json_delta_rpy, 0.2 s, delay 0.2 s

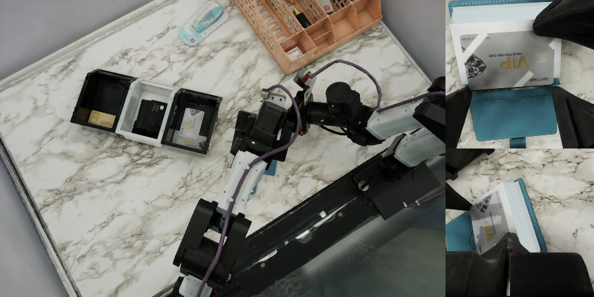R 264 -117 38, 67 64 -38, 43 -75 -50, 0. L 239 -46 31, 33 -41 -85, -72 -69 5, 87. Camera 49 195 1062, 22 -14 -97, -53 -85 0

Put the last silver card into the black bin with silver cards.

{"left": {"rotation": {"roll": -0.3, "pitch": 0.1, "yaw": 0.3}, "grip": 1.00}}
